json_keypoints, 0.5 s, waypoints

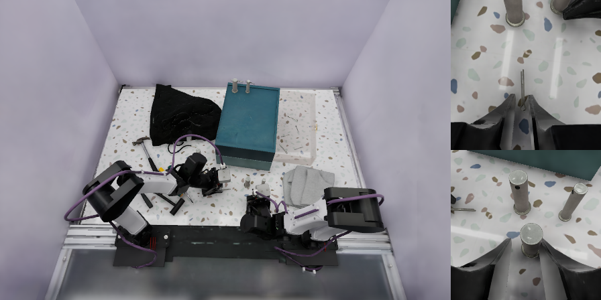R 155 -104 32, 92 22 -33, 22 -98 -3, 34. L 193 22 19, 11 -79 -60, -99 -14 0, 14. Camera -184 -15 979, 50 2 -87, 2 -100 -1
{"right": {"points": [44.4, -130.1, 71.6, 148.7, -78.0, 32.7, 160.5, -130.4, 31.3]}, "left": {"points": [179.5, 116.2, 91.3, 176.1, 19.2, 18.8, 209.4, 23.9, 18.8]}}

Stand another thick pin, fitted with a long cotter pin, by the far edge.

{"right": {"points": [45.8, -136.5, 66.6, 153.5, -101.9, 25.4, 157.9, -121.4, 25.3]}, "left": {"points": [174.8, 119.7, 85.8, 173.6, 23.6, 12.1, 206.2, 29.0, 12.0]}}
